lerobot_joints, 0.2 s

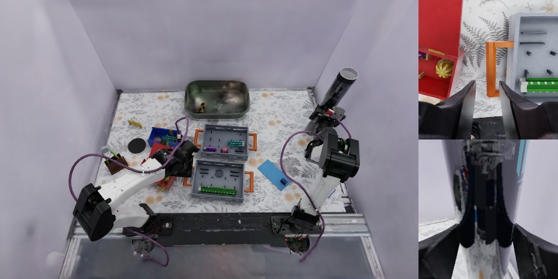R joints -20 111 40 87 1 0, 463 -480 190, 89 -35 29, -36 -93 0, 66. L joints -45 69 50 -48 -17 -34, 198 155 105, 48 -4 -88, -11 -99 -1, 31. Camera -196 38 975, 54 1 -84, 0 -100 -1
{"right_j1.pos": -20.4, "right_j2.pos": 110.8, "right_j3.pos": 40.1, "right_j4.pos": 87.4, "right_j5.pos": 1.0, "right_j6.pos": 0.3, "right_grip.pos": 70, "left_j1.pos": -44.6, "left_j2.pos": 69.0, "left_j3.pos": 50.5, "left_j4.pos": -48.3, "left_j5.pos": -17.2, "left_j6.pos": -34.1, "left_grip.pos": 33}

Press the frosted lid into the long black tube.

{"right_j1.pos": -20.4, "right_j2.pos": 110.8, "right_j3.pos": 40.1, "right_j4.pos": 87.4, "right_j5.pos": 1.0, "right_j6.pos": 0.3, "right_grip.pos": 58, "left_j1.pos": -44.6, "left_j2.pos": 69.0, "left_j3.pos": 50.5, "left_j4.pos": -48.3, "left_j5.pos": -17.2, "left_j6.pos": -34.1, "left_grip.pos": 34}
